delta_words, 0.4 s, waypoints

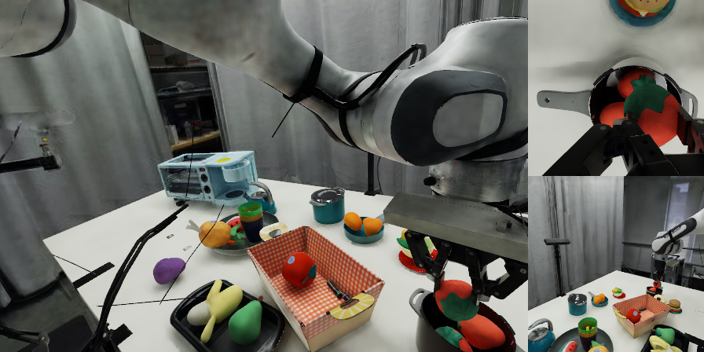R 225 323 298, -3 100 0, -65 -2 76, 38. Camera 464, -5 31 95, 99 16 0

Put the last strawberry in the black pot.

R left 2 down 37 near 3 tipnear 1 tipright 2 close 38
